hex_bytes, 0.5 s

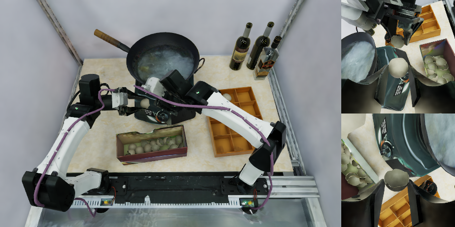R -27 716 439, -45 76 47, 40 -29 87, 40. L -134 674 416, 98 17 14, 7 36 -93, 38. Camera 959, -3 88 48, 100 4 0

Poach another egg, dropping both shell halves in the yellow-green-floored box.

6AF5B182B7EA713972AA768FAB87677F576A7A9B01
